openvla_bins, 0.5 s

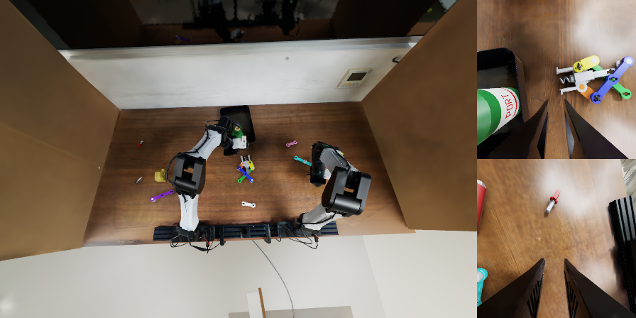R 406 123 865, 29 66 69, -30 75 -59, 28. L -2 -40 921, 51 32 80, -2 93 -36, 22. Camera 910, -1 -37 -93

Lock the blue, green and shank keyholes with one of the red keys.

160 131 130 119 165 170 71 128 128 128 128 128 128 60
